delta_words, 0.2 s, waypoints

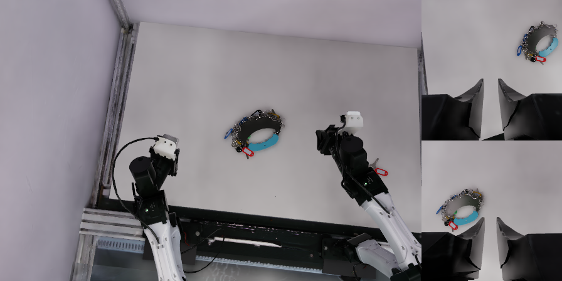R 348 1145 300, -15 49 86, 98 19 6, 14. L -117 1137 244, 34 43 84, 93 -2 -36, 19. Camera 1369, 0 97 23, 100 0 0

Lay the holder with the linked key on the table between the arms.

R right 10 down 20 near 16 tipnear 2 ccw 3 tipright 8 open 1 L right 0 tipaway 0 open 1
